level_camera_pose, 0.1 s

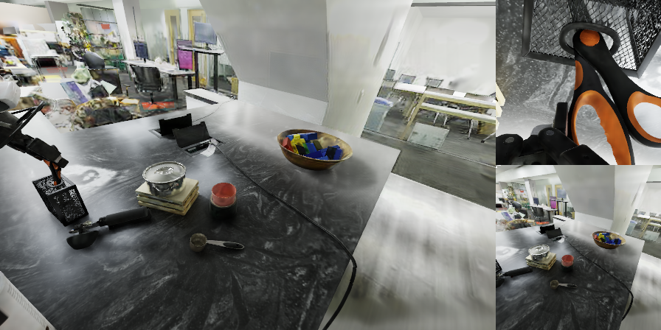R -493 320 467, 17 88 44, -94 1 34, 79. Camera 474, 5 52 85, 100 -9 0
R377580367517588544406501534079

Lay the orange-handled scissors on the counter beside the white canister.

R377580367517588544406502534039
